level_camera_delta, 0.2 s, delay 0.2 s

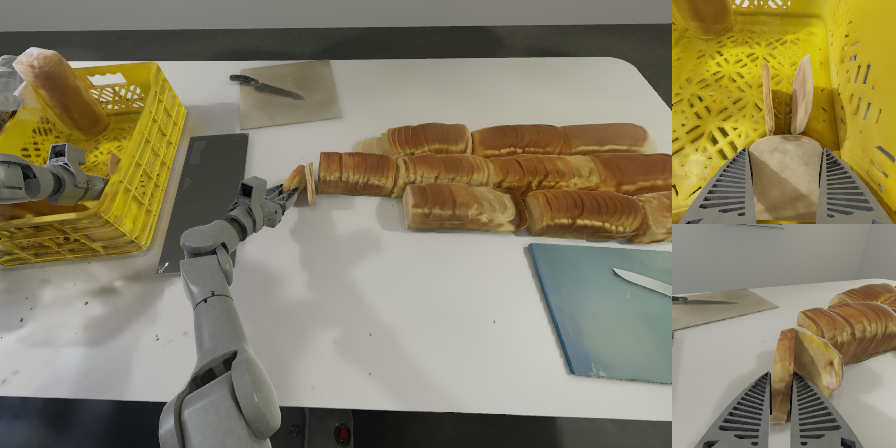R -148 676 521, 39 47 80, 90 -1 -43, 26. L -636 677 522, -8 84 54, 99 -1 15, 93. Camera 721, -2 86 51, 100 3 0

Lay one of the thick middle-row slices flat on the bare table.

R497502500500500501499 L500500500500500500502
